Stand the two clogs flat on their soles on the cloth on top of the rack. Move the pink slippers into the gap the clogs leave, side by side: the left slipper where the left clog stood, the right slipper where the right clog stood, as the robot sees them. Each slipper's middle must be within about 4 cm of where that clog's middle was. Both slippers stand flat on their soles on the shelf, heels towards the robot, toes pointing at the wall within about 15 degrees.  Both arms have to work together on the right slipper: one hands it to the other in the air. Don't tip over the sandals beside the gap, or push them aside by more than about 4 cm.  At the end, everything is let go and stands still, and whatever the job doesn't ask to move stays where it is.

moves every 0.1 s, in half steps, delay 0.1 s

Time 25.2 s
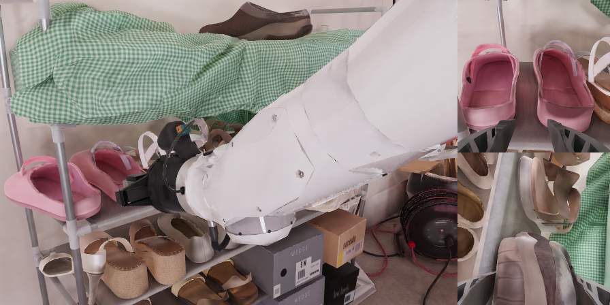C517 R542559464415524547476403506053e663518397 L462554386435525572574501567032e538486290

R521480485
R520480487
R512486493
R506492500
R503496503
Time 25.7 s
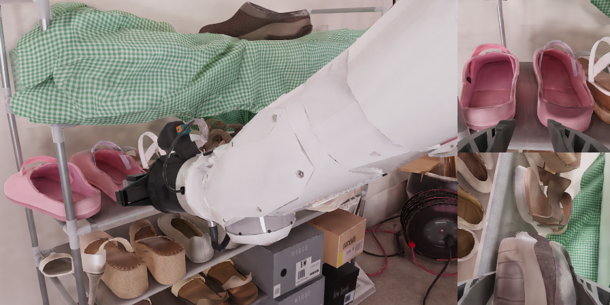C517 R546556460415524547476403506053e667517395 L462554386435525572574501567032e538486290

R503496505
R503496505
R501496502
R501496502
hold
hold
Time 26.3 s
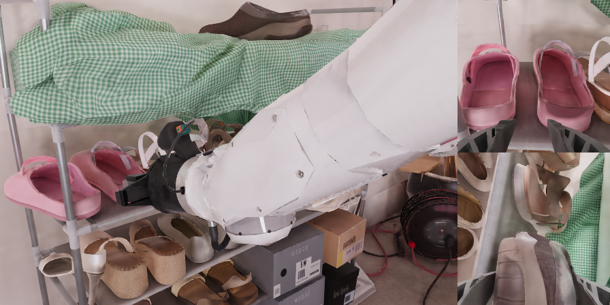C517 R546556461415524547476403505053e669516395 L462554386435525572574501567032e537487291

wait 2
R512498493500498500490 L493500511
R524498486 L484502523
R552496468501492498490 L467506547
R574492455500488500490 L454510565502498501500
R592490449500488500490 L452510564500498500500
R594490448500488500490 L460514552
